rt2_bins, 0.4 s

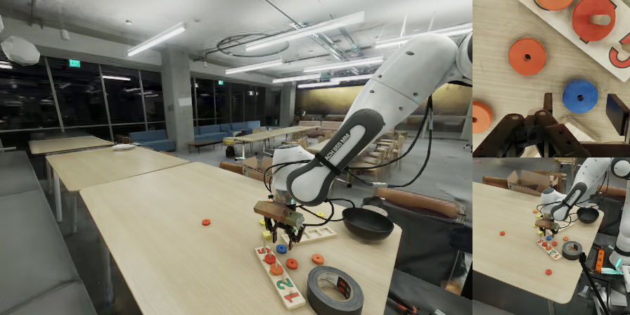R 486 49 33, -1 0 -100, 99 13 -1, 52. Camera 201 562 488, 68 -69 -25, -71 -70 -1

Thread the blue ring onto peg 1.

0 128 128 124 128 128 128 97
